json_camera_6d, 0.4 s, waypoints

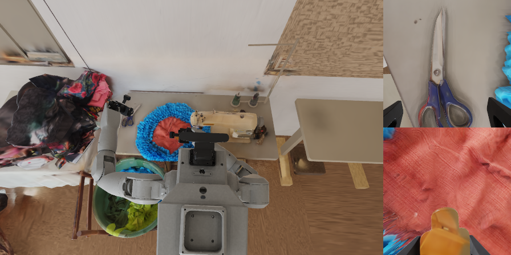R -83 74 1541, -40 20 90, 0 -98 22, 43. L -470 -126 1593, 20 3 98, 89 42 -19, 76. Camera 1474, 1 -47 -88
{"right": {"position": [-0.083, 0.074, 1.541], "rotation": [-0.918, -0.085, -0.388, -0.001, -0.976, 0.216], "gripper": 0.043}, "left": {"position": [-0.470, -0.126, 1.593], "rotation": [0.415, -0.908, -0.056, 0.888, 0.418, -0.194], "gripper": 0.076}}

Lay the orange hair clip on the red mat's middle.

{"right": {"position": [-0.145, 0.035, 1.595], "rotation": [-0.930, -0.090, -0.355, -0.016, -0.958, 0.285], "gripper": 0.000}, "left": {"position": [-0.471, -0.126, 1.593], "rotation": [0.415, -0.908, -0.057, 0.888, 0.418, -0.193], "gripper": 0.077}}
